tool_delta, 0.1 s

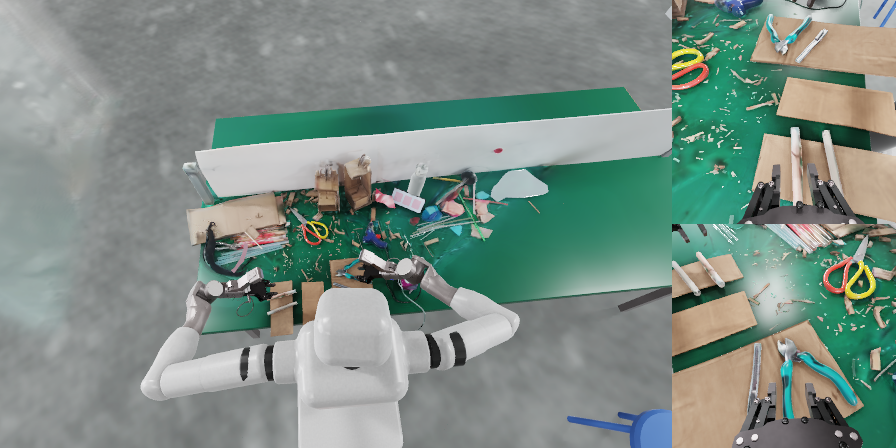R 80 1311 512, -67 70 24, 34 0 94, 33. L -268 1315 444, 73 65 23, 30 0 -95, 30. Camera 1399, -1 87 49, 100 1 0

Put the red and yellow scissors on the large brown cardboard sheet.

R500524476493501506501 L514481517509500492501
